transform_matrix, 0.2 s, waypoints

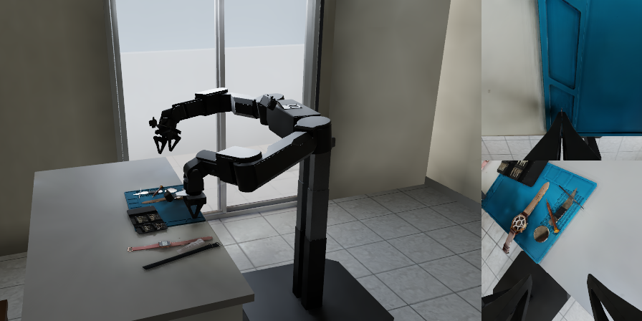R 567 -284 134, 29 60 -75, 60 -72 -35, 62. L 548 144 22, 0 -1 -100, 1 -100 1, 0. Base. Camera 900 1685 805, -30 -89 -34, -95 32 0
right matrix: 0.749 0.597 0.288 0.567 0.345 -0.723 0.599 -0.284 0.566 -0.349 -0.747 0.134; gripper: 0.062
left matrix: 1.000 0.014 0.002 0.548 0.014 -1.000 -0.010 0.144 0.002 0.011 -1.000 0.022; gripper: 0.000
base: 0.000 0.000 0.000

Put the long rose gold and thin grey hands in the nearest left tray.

right matrix: 0.748 0.598 0.287 0.567 0.347 -0.722 0.599 -0.284 0.565 -0.348 -0.748 0.135
left matrix: 1.000 0.021 0.002 0.546 0.021 -1.000 -0.012 0.145 0.002 0.012 -1.000 0.021
base: 0.000 0.000 -0.001
